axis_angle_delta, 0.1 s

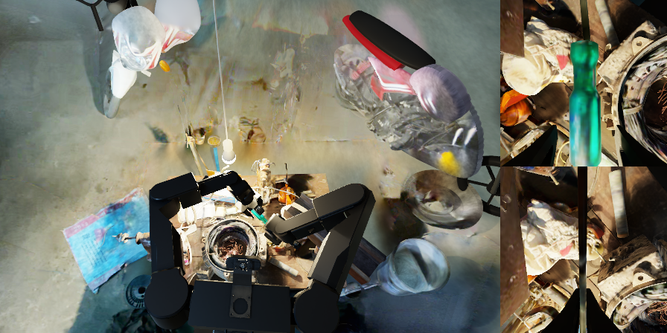R 312 -134 287, 13 -22 -97, -77 60 -24, 5. L 408 -25 289, -18 -43 -88, -71 67 -19, 47. Camera -107 -27 1446, 54 3 -84, 7 -100 1

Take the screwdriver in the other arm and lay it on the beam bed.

right position: -0.3 -0.5 0.6; rotation: 0.58 0.33 -0.75 1.0; gripper: 0.0
left position: 0.4 1.0 1.8; rotation: 0.10 0.34 0.93 0.5; gripper: 4.8
